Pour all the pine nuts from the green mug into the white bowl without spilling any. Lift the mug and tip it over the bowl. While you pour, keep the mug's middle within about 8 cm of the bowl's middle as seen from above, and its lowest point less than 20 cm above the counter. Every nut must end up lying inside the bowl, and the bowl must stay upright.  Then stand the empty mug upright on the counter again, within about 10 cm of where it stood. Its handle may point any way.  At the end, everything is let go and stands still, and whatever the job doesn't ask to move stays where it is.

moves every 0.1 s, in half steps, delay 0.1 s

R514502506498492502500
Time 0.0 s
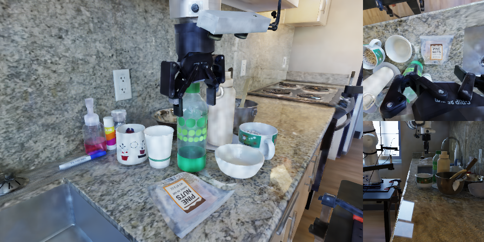C519 R505536356505600507423508436089e601422304

R528504512496484502500
R552508524492472506489
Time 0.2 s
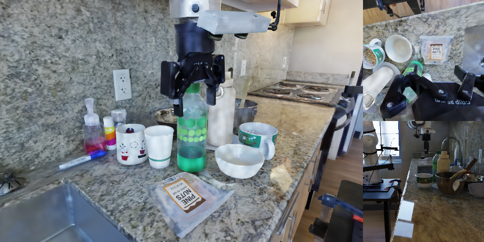C519 R505536357505600507425508434089e601422304

R572508530490464510489
R586506535488458514484
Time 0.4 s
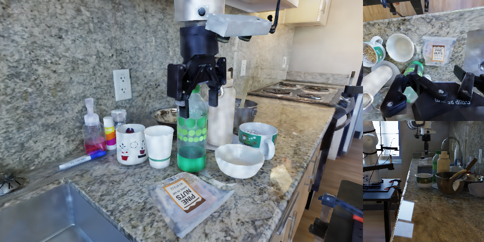C519 R509538359505600504431506428078e602422304

R592504537488454516493
R572500526492464514494
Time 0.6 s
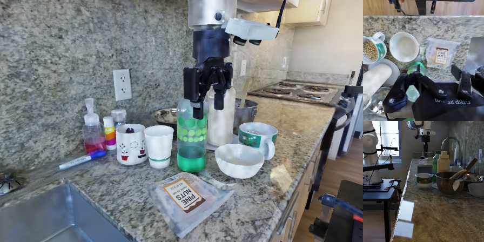C519 R516539363502600501439502421071e605422303

R568500526494464516493
R568502526494460518493
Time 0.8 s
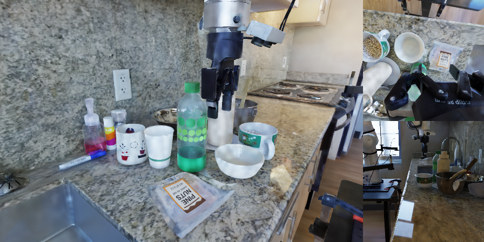C519 R521539366500600499446499416070e608422302

R556502520494468516494
R562502528494466516493
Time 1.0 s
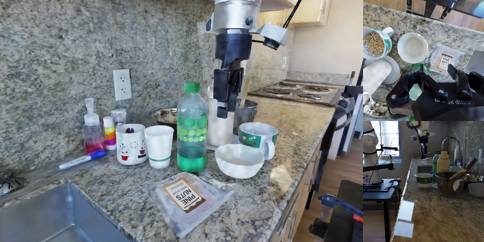C519 R526540368498600496455496411064e610422302

R564504532494462518493
R552502526496468516494
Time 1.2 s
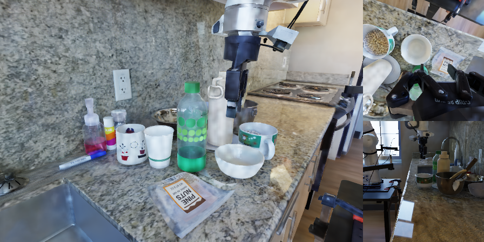C519 R530541371496600494463493407057e612422302

R556504532496466518492
R560504534496462520492
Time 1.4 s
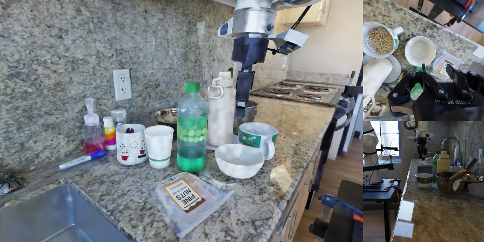C519 R535542374494599492471490405057e614422303

R548502528496468520492
R554504534496466520492
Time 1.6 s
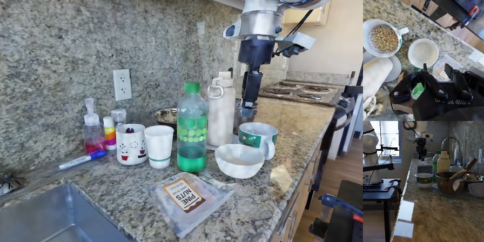C519 R540542377491599490480488403048e615422304

R556506536496462522494
R544504526498468518495
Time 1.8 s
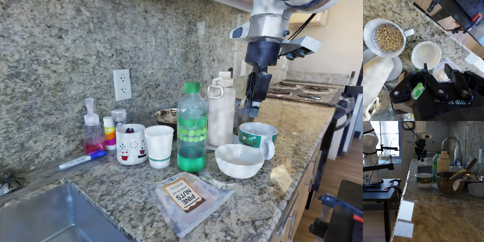C519 R544543380488599488489487401042e616422304

R550508532496466520500
R552512536496460522500
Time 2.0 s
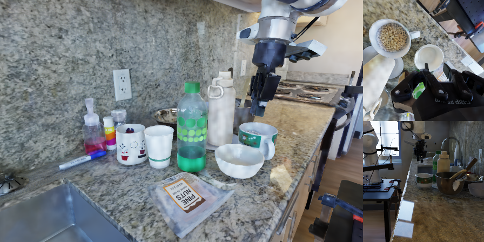C519 R548544383485598487497486401042e617422305

R540510528496468518500
R544512534494466518500
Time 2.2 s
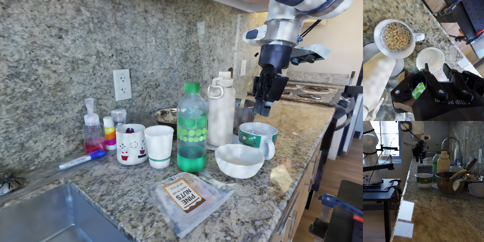C519 R552545386482597485507486401042e618422306

R546512540494462520500
R552514550496454522500
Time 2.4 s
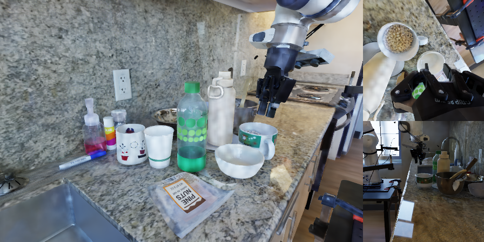C519 R556546388480596483516486402042e617422308

R556516558496452524500
R554520558498450526500
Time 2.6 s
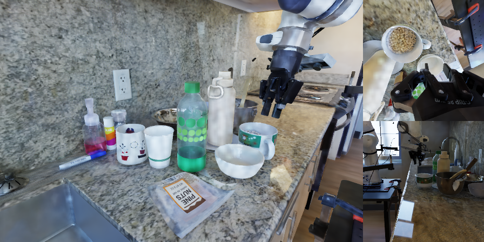C519 R561548391476595480528487405042e616422311

R548522558498450526500
R530516542498464518500
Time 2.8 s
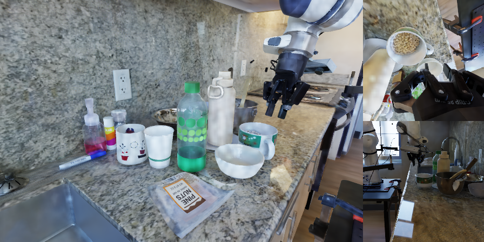C519 R566549395473593477541489409042e614423315

R524516540498466518500
R520516536500466518500
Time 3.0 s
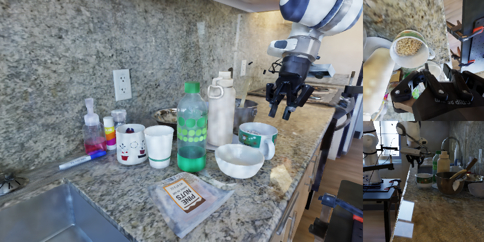C519 R569551397471592474548491413042e611423318

R520512532500470518500
R520514532500472518500
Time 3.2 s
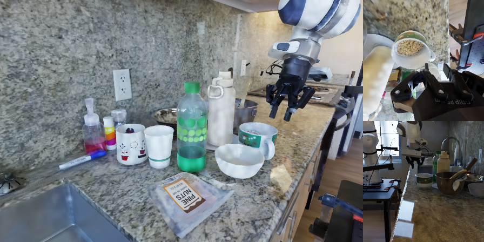C519 R571553399470591472556493417042e608424321

R518512528500474518500
R514510524500478516500
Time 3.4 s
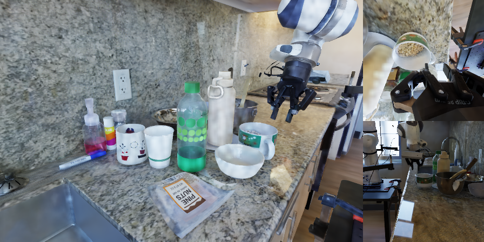C519 R572554401468590470561496421042e606424324

R512508522500480514500
R508504520500484512500
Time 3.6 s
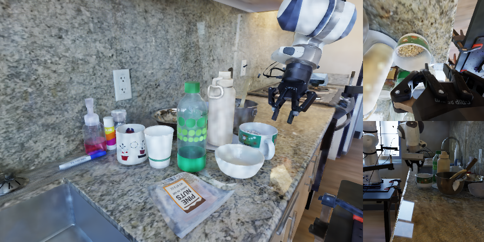C519 R574555402467589469565498424042e604425326

R508502518500486512500
R508504518500486514500
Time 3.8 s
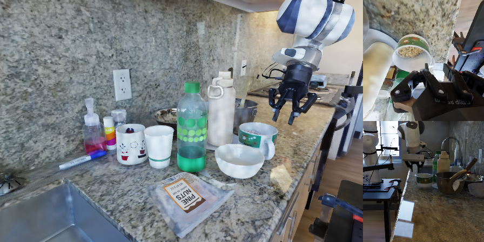C519 R575556402467589468568499427042e603426328

R508504516500484514500
R504502514500488512500
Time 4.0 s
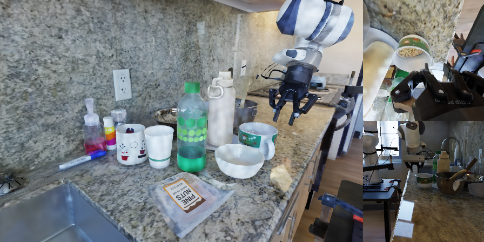C519 R575557403466588467570501429042e601426329

R500498512500494508500
R496494510498496506500
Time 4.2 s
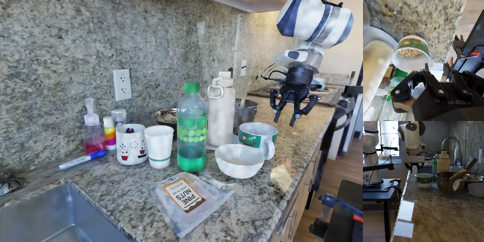C519 R576558403466588467572502431042e600427330

R494492508498498506500
R494490508498498506500
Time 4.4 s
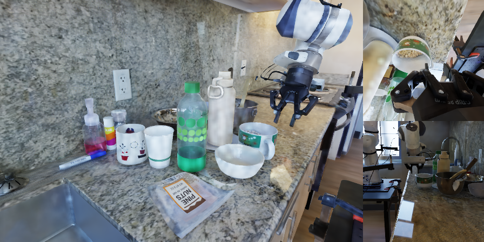C519 R576558404466588466572501431042e600427331

R496492506500500506500
R498494506
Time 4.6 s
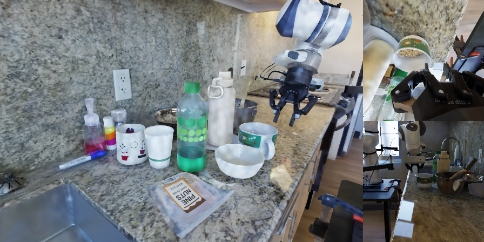C519 R576557404465587466573502431042e600427331

R500496504
hold
